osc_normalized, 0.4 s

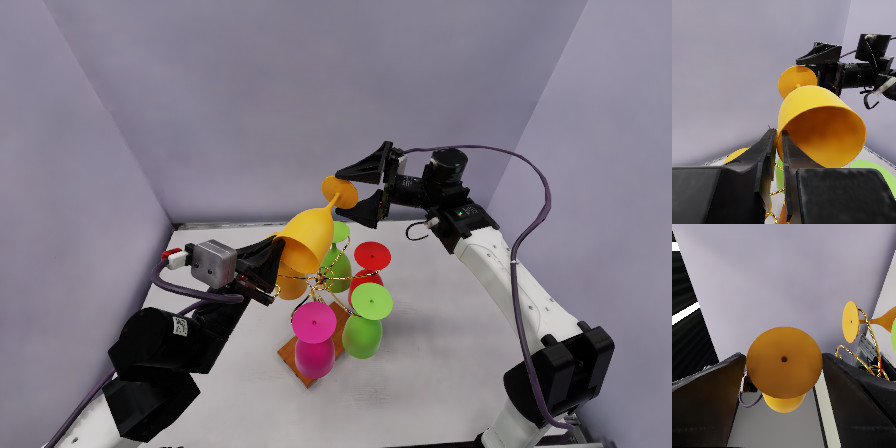R 385 -27 462, 31 95 1, 0 1 -100, 78. L 263 86 466, 81 -47 34, -51 -86 1, 5. Camera -51 6 831, 69 -3 -72, -5 -100 0

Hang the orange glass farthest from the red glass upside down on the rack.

[0.001, 0.000, -0.006, 0.000, 0.000, 0.000, -1.00, -0.021, -0.024, -0.001, 0.000, -0.006, -0.014, 1.00]
